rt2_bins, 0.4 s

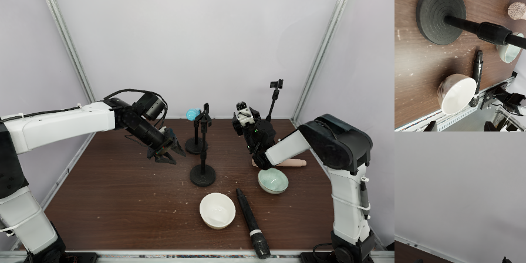R 503 -191 205, 98 11 17, 3 -92 40, 66. L 259 69 188, -2 -65 -76, 19 -75 64, 42. Camera -172 6 645, 78 0 -63, 0 -100 0

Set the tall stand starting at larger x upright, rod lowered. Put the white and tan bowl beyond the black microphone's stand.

0 128 105 126 156 139 82 76 96 107 115 162 123 113 144
